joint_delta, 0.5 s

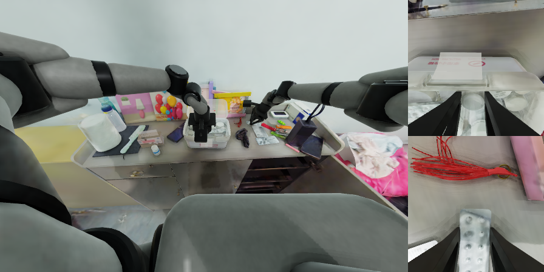R joints -70 34 -72 -58 26 21 -59, 603 -216 13, 10 30 -95, 95 -30 0, 31. L joints -83 48 -78 -107 -23 -39 -68, 420 73 98, 7 0 -100, 4 100 0, 25. Torso joints 700. Base. Camera 67 61 452, 69 2 -72, 0 -100 -2

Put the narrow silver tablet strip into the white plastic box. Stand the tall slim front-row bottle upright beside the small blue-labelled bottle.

R440555471427530527471495 L440512529514606451443496 B500500500
